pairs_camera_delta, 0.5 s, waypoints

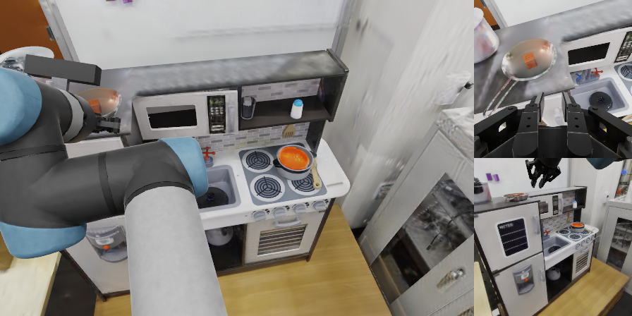R -267 -65 569, -12 -5 99, 98 12 13, 24. Camera 815, 1 -69 -72

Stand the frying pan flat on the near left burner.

position x=-7 y=-57 z=+55 rotation rx=-9.0 ry=+4.8 rz=+27.2 grip=+10
